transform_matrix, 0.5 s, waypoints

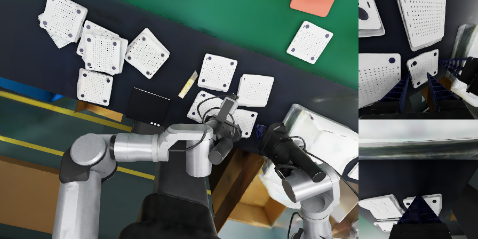R 243 -213 15, 0 15 -99, -100 -3 -1, 0. L 231 -112 25, 2 -50 -86, 4 -86 50, 50. Camera 544 185 767, -43 -15 -89, 32 -95 0
right matrix: 0.035 -0.999 0.001 0.243 -0.989 -0.034 0.146 -0.213 -0.146 -0.006 -0.989 0.015; gripper: 0.000
left matrix: 0.999 0.036 0.021 0.231 0.042 -0.863 -0.503 -0.112 0.000 0.503 -0.864 0.025; gripper: 0.050

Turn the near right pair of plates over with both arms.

right matrix: 0.035 -0.999 0.001 0.252 -0.989 -0.034 0.146 -0.208 -0.146 -0.006 -0.989 0.014
left matrix: 0.984 0.153 0.090 0.228 0.177 -0.848 -0.499 -0.113 0.000 0.507 -0.862 0.024
